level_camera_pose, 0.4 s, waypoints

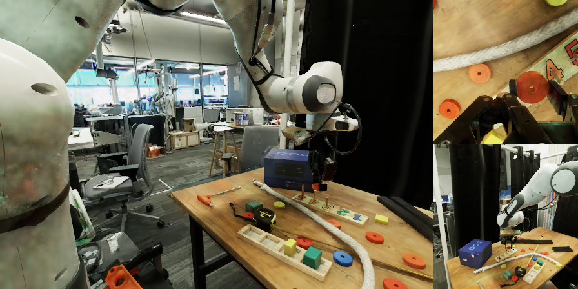R 302 261 605, 1 100 0, 3 0 100, 35. Camera 355, -1 21 98, 100 3 0
R575565401501600500503500600035

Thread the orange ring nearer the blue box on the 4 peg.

R577565411500600500538500592000
